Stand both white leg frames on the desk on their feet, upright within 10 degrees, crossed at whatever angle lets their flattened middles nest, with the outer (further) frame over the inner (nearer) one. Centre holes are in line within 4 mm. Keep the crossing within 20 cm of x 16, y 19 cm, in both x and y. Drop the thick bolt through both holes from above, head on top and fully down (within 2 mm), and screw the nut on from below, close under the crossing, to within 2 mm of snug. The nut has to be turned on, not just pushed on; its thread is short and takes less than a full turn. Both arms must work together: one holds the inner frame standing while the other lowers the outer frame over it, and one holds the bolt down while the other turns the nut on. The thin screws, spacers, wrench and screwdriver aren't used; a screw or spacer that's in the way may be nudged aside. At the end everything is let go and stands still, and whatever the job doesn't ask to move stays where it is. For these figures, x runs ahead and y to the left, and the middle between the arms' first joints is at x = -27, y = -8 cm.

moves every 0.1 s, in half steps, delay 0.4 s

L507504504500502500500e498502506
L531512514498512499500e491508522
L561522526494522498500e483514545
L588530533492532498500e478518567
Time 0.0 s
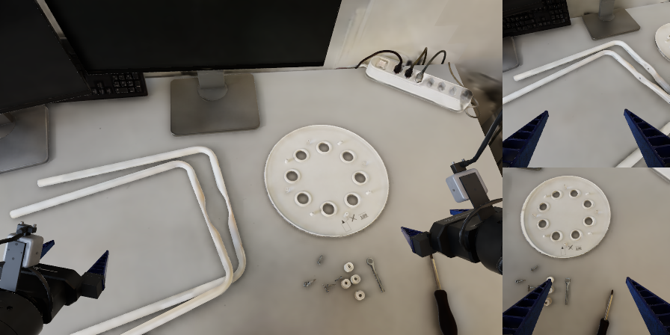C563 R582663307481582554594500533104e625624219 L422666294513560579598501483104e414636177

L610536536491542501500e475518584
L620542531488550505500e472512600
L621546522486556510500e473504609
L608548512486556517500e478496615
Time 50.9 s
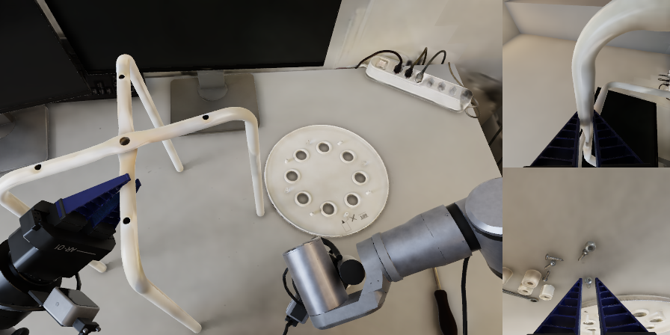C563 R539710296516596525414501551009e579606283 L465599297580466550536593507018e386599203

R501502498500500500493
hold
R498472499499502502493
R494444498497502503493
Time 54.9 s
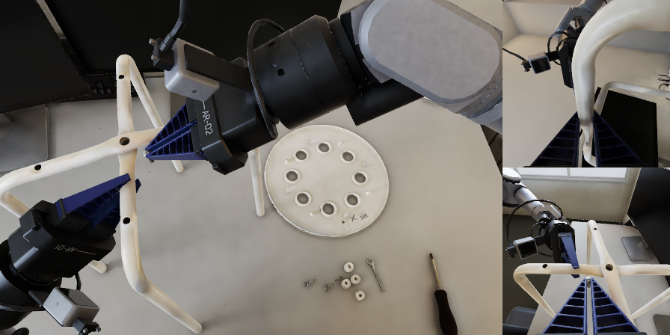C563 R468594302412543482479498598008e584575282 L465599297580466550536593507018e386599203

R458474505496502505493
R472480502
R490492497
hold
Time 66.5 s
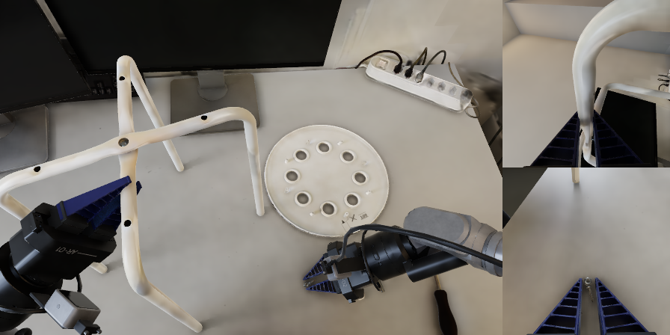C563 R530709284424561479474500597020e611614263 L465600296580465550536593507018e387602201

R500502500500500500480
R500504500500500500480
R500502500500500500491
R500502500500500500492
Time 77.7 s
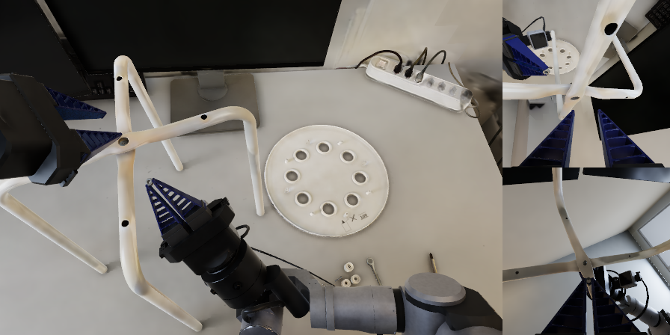C563 R463612304448436557418517445009e565645260 L457594312537579549438482576033e402547216

hold
hold
R498496499
R498496499
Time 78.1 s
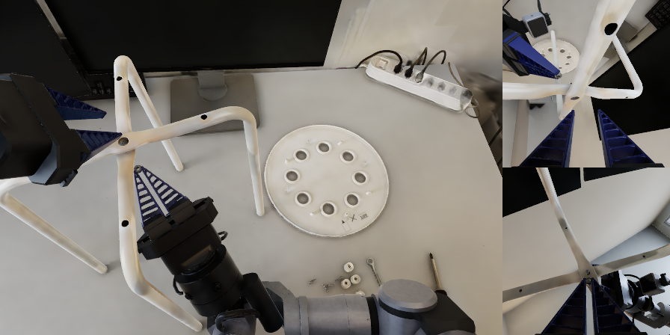C563 R461610307454439564418500442009e557645258 L457594312537579549438482576033e402547216

hold
hold
hold
R499498502 L499504502
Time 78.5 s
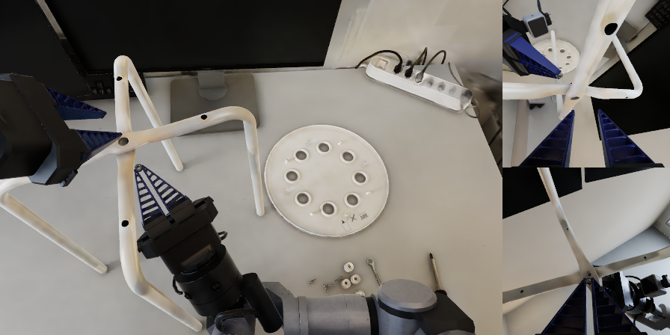C563 R461610307454439564418500442009e557645258 L457594312537579549438482576033e402547216

R499496504 L499508504
R499496504 L497512503
R497498503 L497512501
R497498503 L497512501499500502500
R497498503 L497512501
R499498504 L498510499
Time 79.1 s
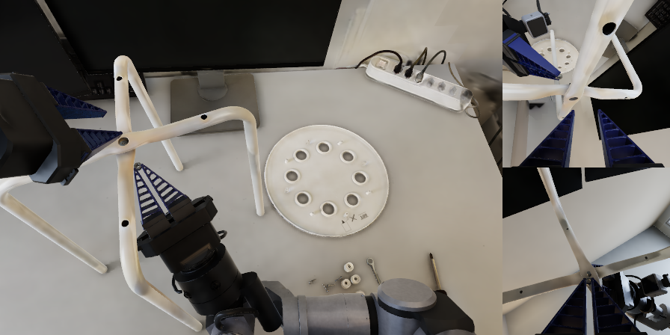C563 R461609307454439564418500442009e557645258 L457595313537578550437482576033e402547216

R498498506 L499510497
R496498505 L501510498
R496498507 L501510498
R496496507 L500510500
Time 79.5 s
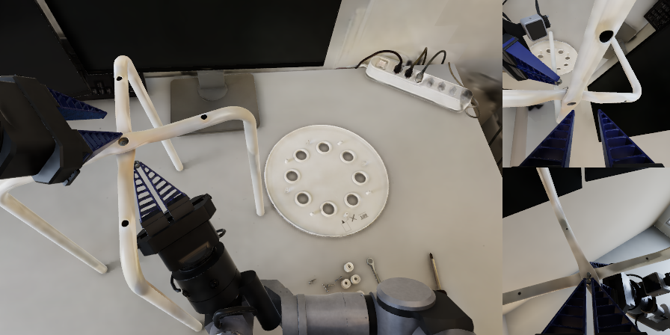C563 R461609307454439564418500442009e556645258 L456597313537579550437481576033e402547217

R498498506 L501508498
R497498503 L501506498
R496498505 L501506498
R496496505 L501508498
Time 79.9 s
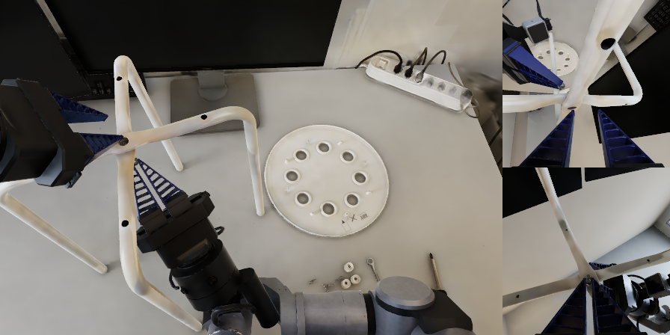C563 R460608309454439564418500442009e556644259 L456598313537579550437481576033e402548217

R496496507499498502492 L501510498
R497498503e496490511 L501508496
L499508496
L499508496
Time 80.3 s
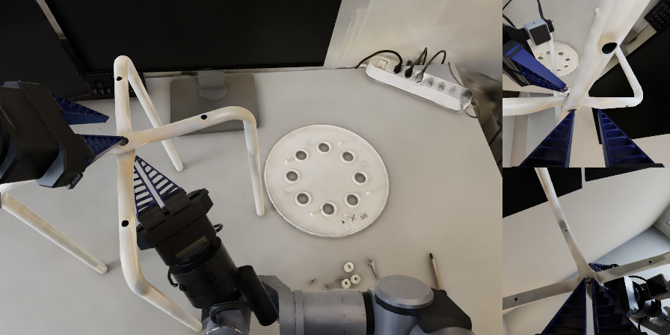C563 R460607309454439564418500442009e555644260 L456599313537578550437481576033e402548217

L499508496
L499508496
L499508496
L499506496
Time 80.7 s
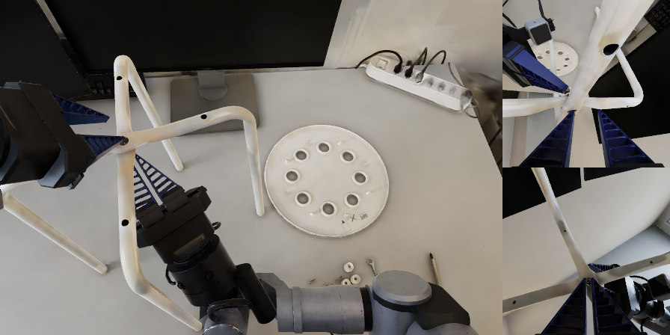C563 R459607310454438564419499442009e555643261 L456599313537578550437481576033e401548217

L499506496
L499508496
R499498502 L499506497
R499494502 L499506497
R499492502 L499506497
R499492502 L499506496
R499492502 L499506497
R499490502 L499506497
R499490502 L499506497
R499492502 L499506497
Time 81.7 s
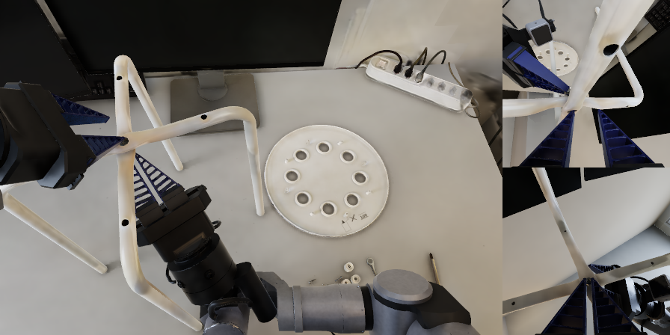C563 R459606310454439564419500442009e555643261 L456599313537578550437481576033e401548217

R499492502 L499506497
R499490502 L499506496
R500500500 L499506496
L499508496
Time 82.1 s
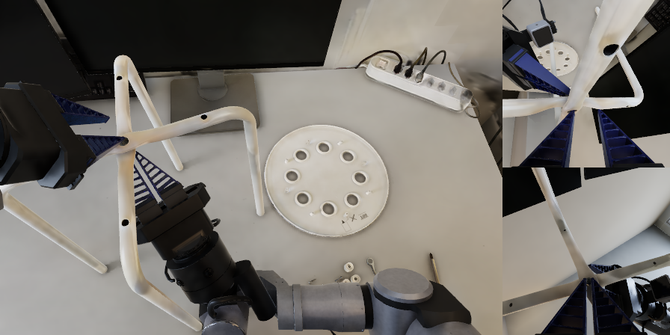C563 R459605310454438564419500442009e555642261 L456599313537578550437481576033e401548217

L499508496
L499506496
L499506496
R500498500499500497492 L499508496
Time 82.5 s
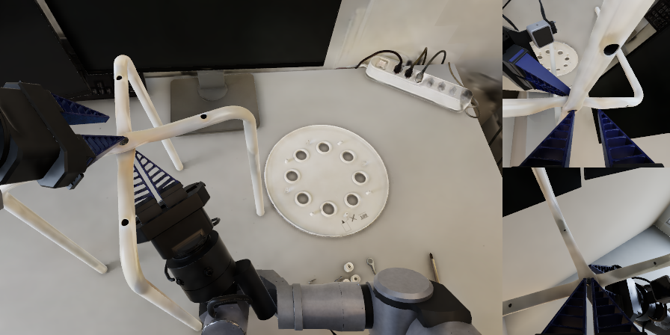C563 R459605311454438564419500442009e555642261 L456599313537578550437481576033e401548217

R500496500 L499508496
R501496498500484500492 L499508496
R501496498500470500492 L499508496
R500496500503464499492 L499508496
R500496500502464501492 L499508496
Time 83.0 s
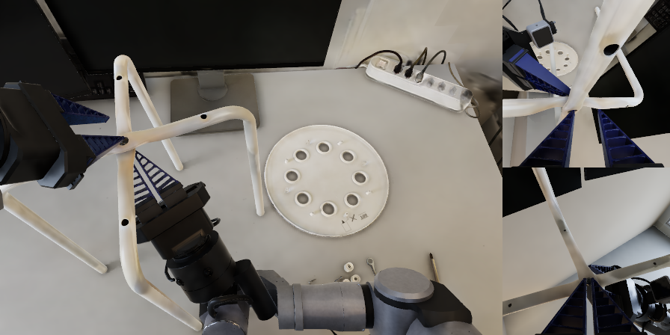C563 R459605311454439564419500442009e556641263 L456599313537578551437481576033e401548217

R500496500503466499492 L499508496
R500498500501464498492 L499508496
R499498502501464498492 L499508496
R499500502503466499492 L499508496
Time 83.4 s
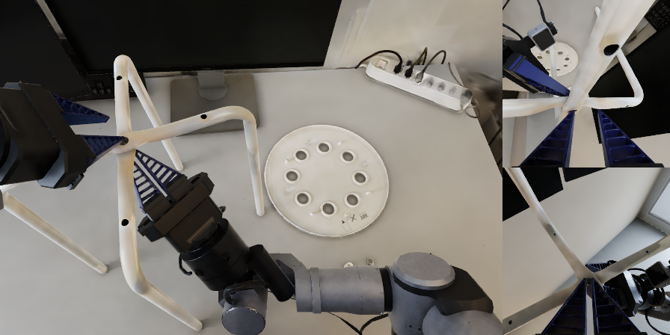C563 R459605310440439551436499423009e563636268 L456599313537578550437481576033e401548217

R501500503503466499492 L499508496
R501502503503466497492 L499508496
R501504504503482497492 L499508496
R501506504 L499508496
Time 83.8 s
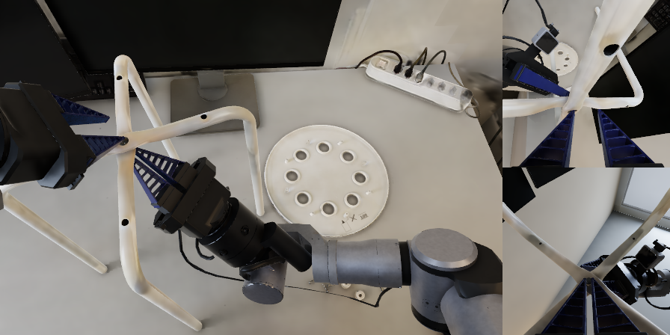C563 R458604310428438533460498408009e566629274 L456599313537578550437481576033e401548217

R501506504 L499508496
R501504504 L499508496
R501504503 L499508496
R501504503 L499508496
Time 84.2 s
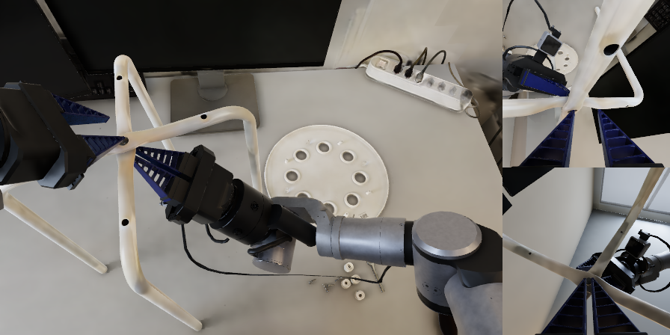C563 R458605310424439520475500403009e566624277 L456599313537578551437481576033e401548217

R501504504 L499508496
R501504504 L499508496
R501504503 L499508496
R501504503 L499508496
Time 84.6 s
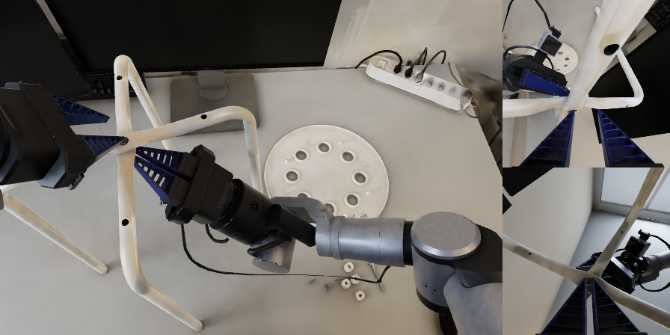C563 R458605310424439520475500403009e566624277 L456599313537578551437481576033e401548217

R501502503 L499508496
R501498503 L499508496
R501498503 L499508496
R501498503500484500492 L499508496
R501498503500468500492 L499508496
R501498504502466501492 L499508496
R501498504502466501492 L499508496
R500502506503482499492 L499508496
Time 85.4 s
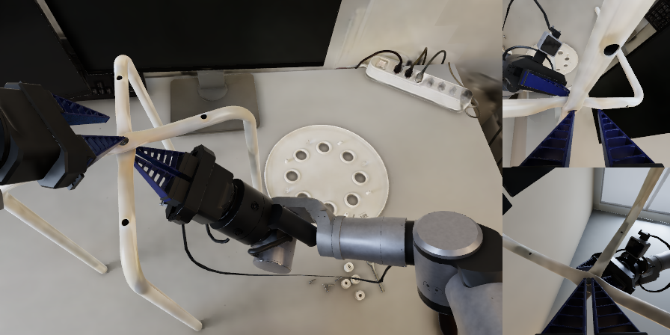C563 R458605310423439517480498402009e564623278 L456599313537578551437481576033e401548217

R500506506 L499508496
R501506504e501516492 L499508496
R501504504e504514493 L499508496
R501504504 L499508496
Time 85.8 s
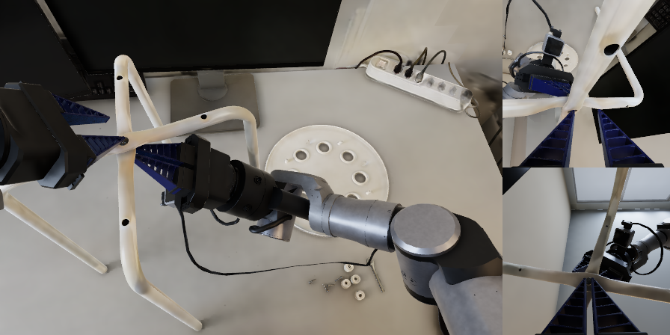C563 R458605310421439498503499400009e558620279 L456599313537578551437481575033e401548217

R501504504 L499508496
R501504504 L499508496
R501504504 L499508496
R501504504 L499508496
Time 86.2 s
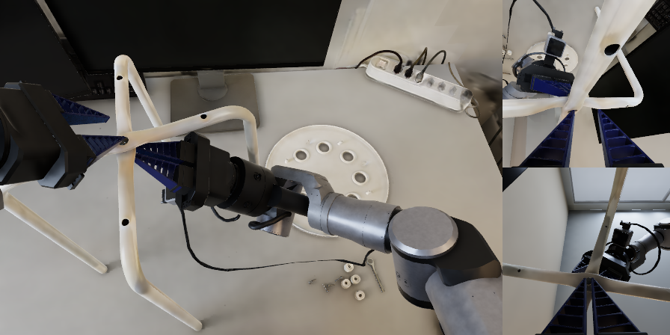C563 R458605310421439498503500400009e558621278 L456599313537578551437481575033e401548217

R501504504 L499508496
R501504504 L499508496
R501502503500502500514 L499508496
R501500503500502500514 L499508496
R501500503500502500510 L499508496
R499496497 L499508496
R496496499500516500500 L499508496
R494496498500532500500 L499508496
R496494492497518503500 L499508496
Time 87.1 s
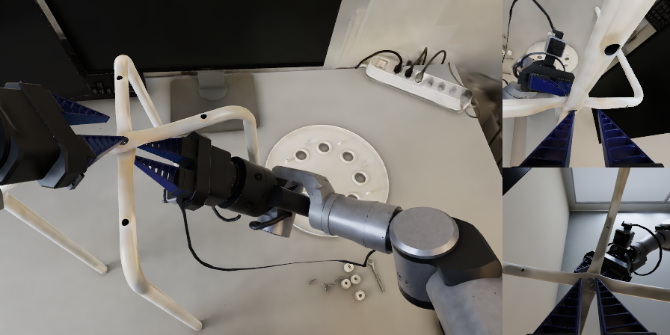C563 R459605310421439499502500400021e559621278 L456599313537578551437481575033e401548217

R498494493499516504500 L499508496
R501494498501530503500 L499508496
R502496494499534502500 L499508496
R502494494497534501500 L499508496
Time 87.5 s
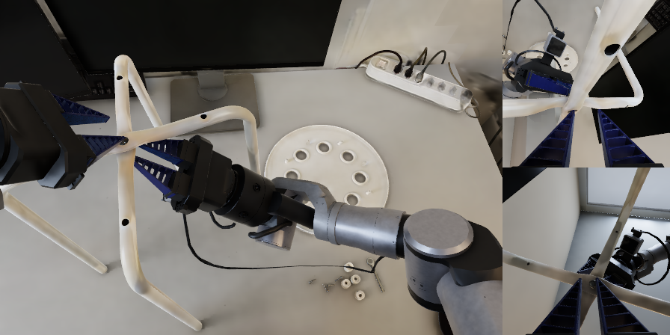C563 R458605311421439510487500401021e563624277 L456599313537578551437481575033e401548217

R503494497497534501500e507550465 L499508496
R502492494499536504500e495552458 L499508496
R503492499499536504500 L499508496
R501494496499534502500 L499508496
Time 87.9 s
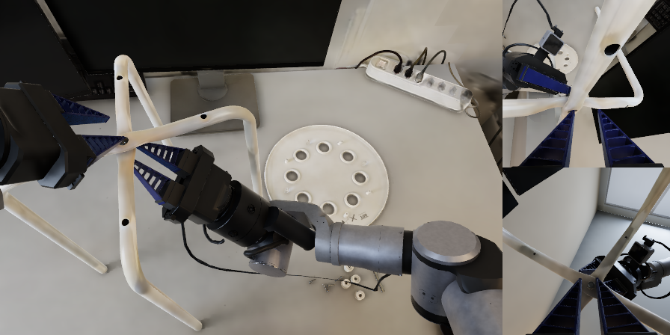C563 R458605311426440529463501407021e566630273 L456599313537578551437481576033e401548217

R503494499499536502500 L499508496
R501494498499536504500 L499508496
R503494499499536504500 L499508496
R504498501499536502500 L499508496
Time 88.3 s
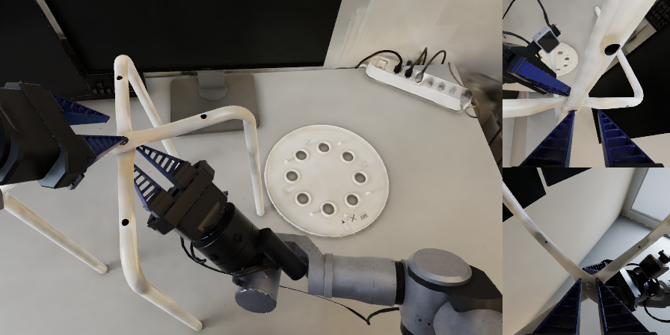C563 R458605311436440548439502421021e564639265 L456599313537578551437481576033e401548217

R504498501499520502500e472504489 L499508496
Re492494506 L499508496
R500494500 L499508496
R500494500 L499508496
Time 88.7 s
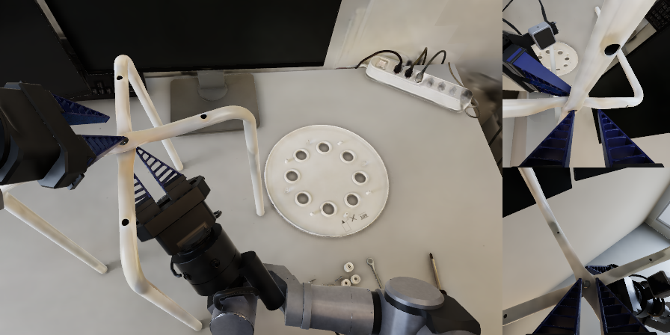C563 R458605311452439563420501440021e557645258 L456599313537578551437481576033e401548217

R501494498 L499508496
R501496498 L499508496
L499508496
L499508496
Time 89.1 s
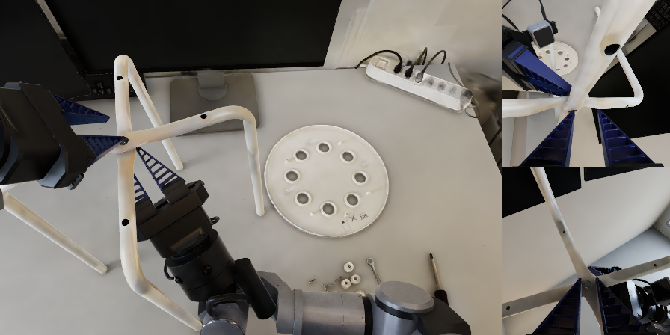C563 R458605311454439564419500442021e555646257 L456599313537578551437481576033e401548217

L499508496
L499508496
L499508496
R502500501500500500479 L499508496
R503500503499502502479 L499508496
R501500503499486502491 L499508496
R500500500500468500491 L499508496
R500500500503464499491e548460553 L499508496
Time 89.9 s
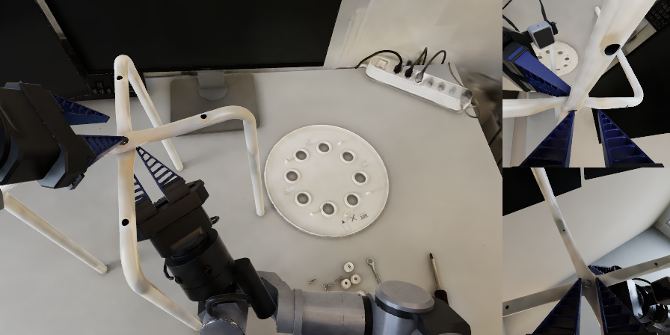C563 R458604311454439564419500442010e556645258 L456599313537578551437481576033e401548217

R500500500500464500491e538456552 L499508496
R500500500501464498491 L499508496
R501500503503464499491 L499508496
R501500503503466499491 L499508496
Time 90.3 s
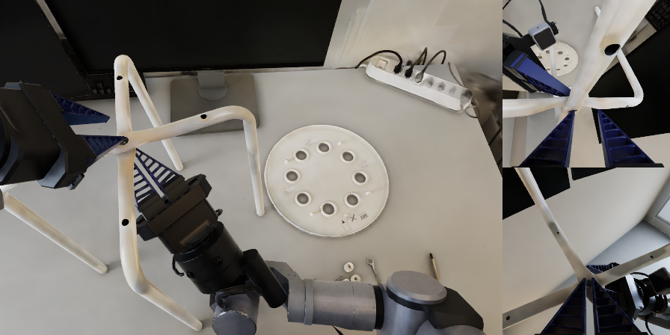C563 R458604311444438555431499428010e560641263 L456599313537578551437481576033e401548217

R501502503503466499491 L499508496
R501502503503466499491 L499508496
R501502504503466499491 L499508497
R501502504503466499491 L499508497
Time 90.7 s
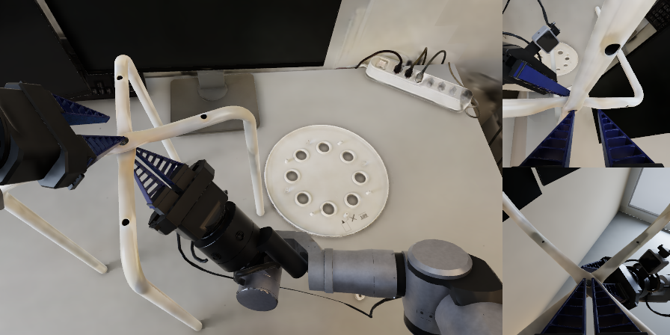C563 R458604310432438539451499413010e566633271 L456599313537578551437481576033e401548217

R501502504503466499491 L497508495
R501502504501466498491 L497508495
R501504504503466499491 L497508497
R501504504503482499491 L497508497
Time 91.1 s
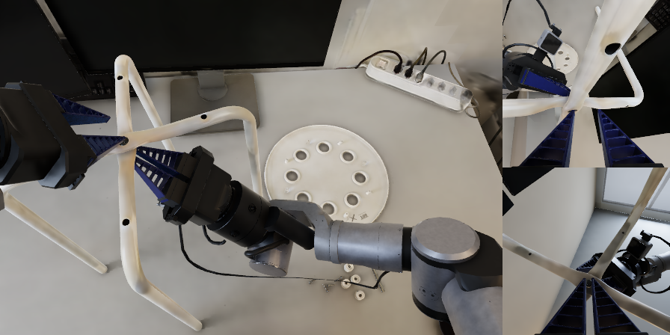C563 R458604310423438516480499402010e564625277 L457599313537578551437481576033e401548217

R500506506 L497508497
R501506504 L497508495
R501506504 L497508497
R501504504 L497508497
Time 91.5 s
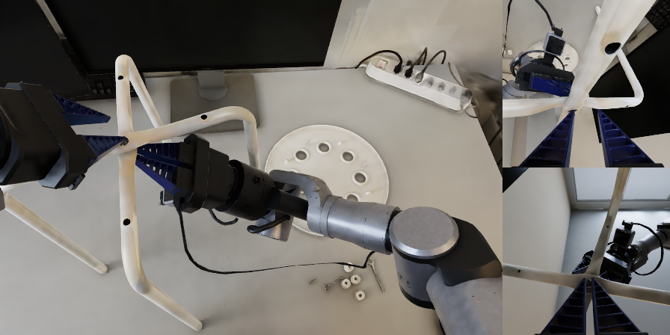C563 R458604310421438498502500400010e558621278 L457599313537578551437481576033e401548217

R501504504 L497508495
R501506504e499510496 L497508495
R501504504e499510496 L497508497
R501504504 L497508497
R501504504 L497508495
R501504504 L497508495
R501504504500500500517 L497508495
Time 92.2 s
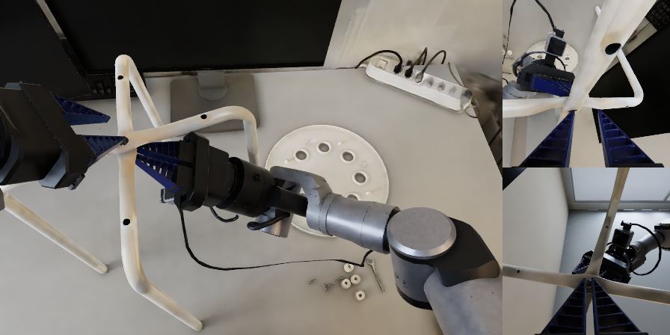C563 R458604310421438498502500400010e557621278 L456599313537578551437481576033e401548217

R501506503500500500517 L499508496
R501504503500500500513 L499508496
R501500498 L497508495
L497508495
L499508496
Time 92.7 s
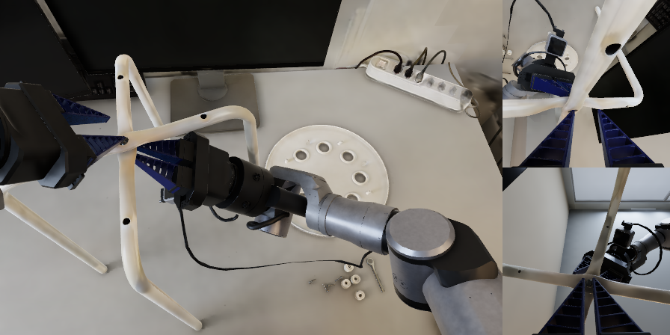C563 R458605311421438499501500400024e557622278 L456599313537578551437481576033e401548217

L499508496
L497508495
L497508495
L499508497
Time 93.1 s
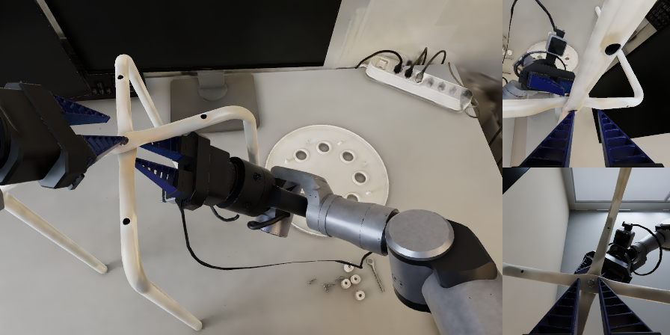C563 R458605311421438499502500400026e557622278 L456599313537578551437481576033e401548217

L499508497
L497508497
R531522502e520512496 L497508495
R592568502e549534486 L499508496
R608582503e554538482 L499508496
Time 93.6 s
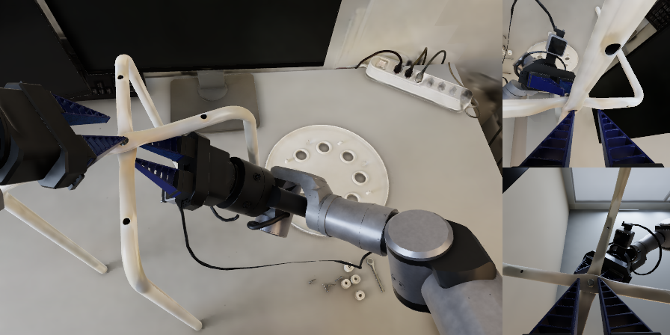C563 R458605310421438498502500400026e558623277 L456599313537578551437481576033e401548217

R556550501e531520489 L497508495
R509510499 L499508496
L499508496
L497508497
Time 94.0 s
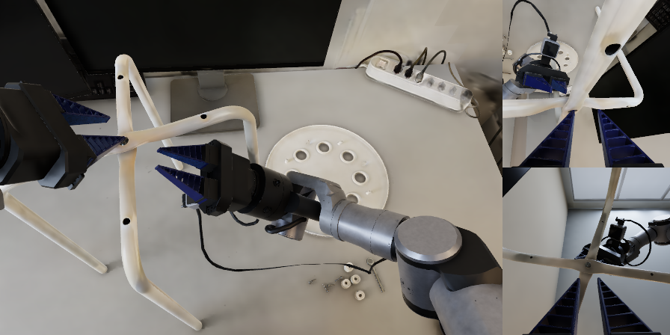C563 R473616310422438498502500400026e562626276 L456599313537578551437481576033e401548217

L499508497
L499508496
L497508495
L499508496
L499508496
L497496495
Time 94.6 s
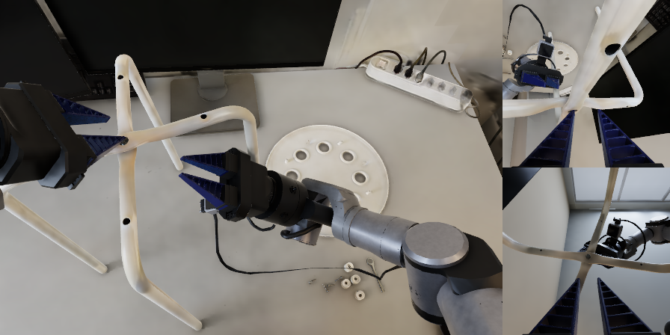C563 R474617310421438498502500400026e564628275 L456599313537578551437481576033e401548217

L496484492
L492448491
L492414491
L492396493
L492396493
L494436498
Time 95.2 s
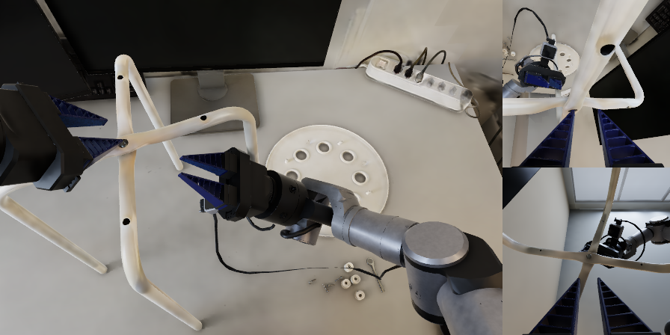C563 R474617310421438498502500400026e564628275 L455596311537580548438483576033e402547216

L499476504
hold
L499496502
L499496502
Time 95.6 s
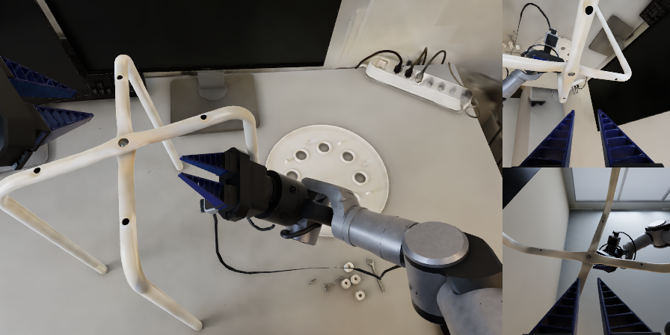C563 R474617310421438498502500400026e564628275 L454578309537579549438482576033e405544215

L499496502
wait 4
R501502490e511500499
R500502462e532502498
R501502439e549502497
R503498444e539502496
R503498472e520502498
R502500492
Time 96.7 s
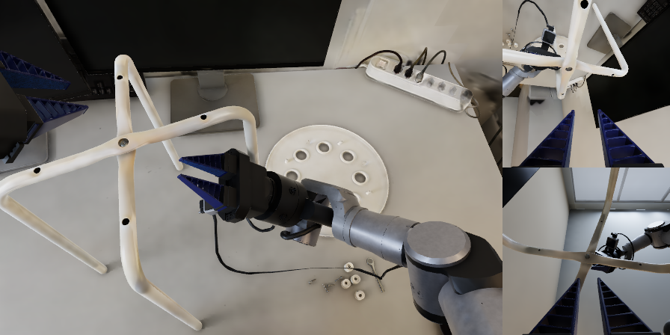C563 R473617307421439499501501400026e567628275 L454578310537579549438481576033e405543215

hold
hold
hold
hold
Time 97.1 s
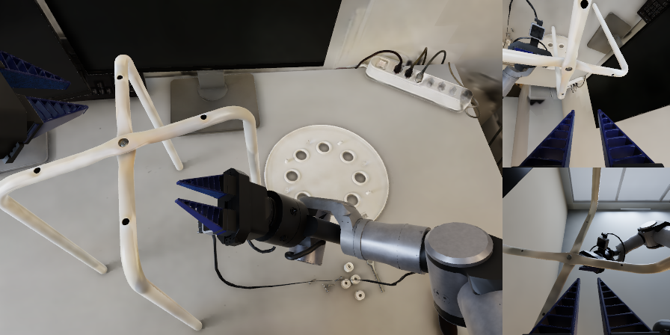C563 R474616300421438498502500400026e572628275 L454578310537579549438481576033e405543215

hold
hold
hold
hold
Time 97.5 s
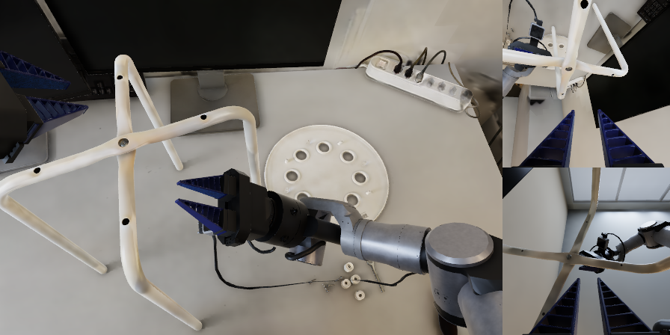C563 R474617300421438498502500400026e572628275 L454578310537579549438481576033e405543215

hold
hold
hold
hold
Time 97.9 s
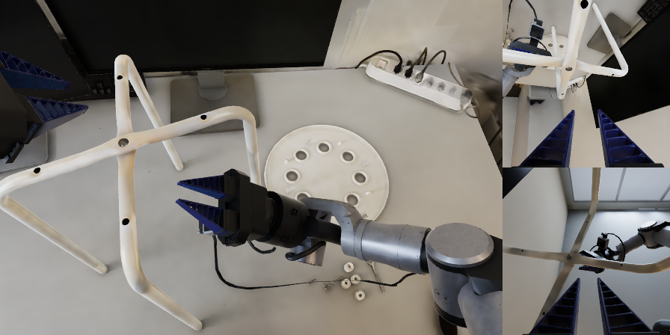C563 R474617300421438498502500400026e572628275 L454578310537579549438481576033e405543215

hold
hold
hold
hold
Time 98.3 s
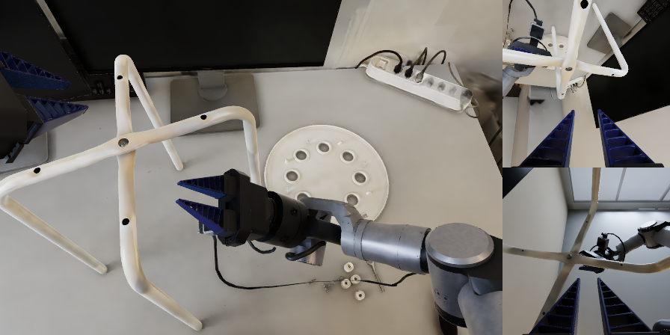C563 R474617300421438498502500400026e572628275 L454578310537579549438481576033e405543215

done
